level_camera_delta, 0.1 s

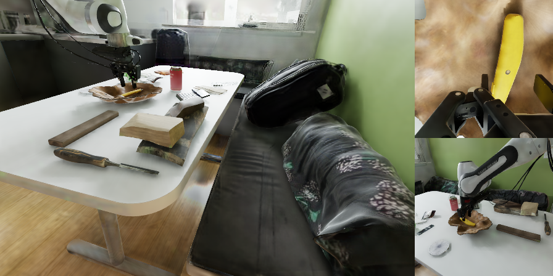R -343 242 920, 3 99 11, -95 0 31, 58. Camera 302, 3 47 88, 100 -6 0

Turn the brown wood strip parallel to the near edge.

R495460450496498501521
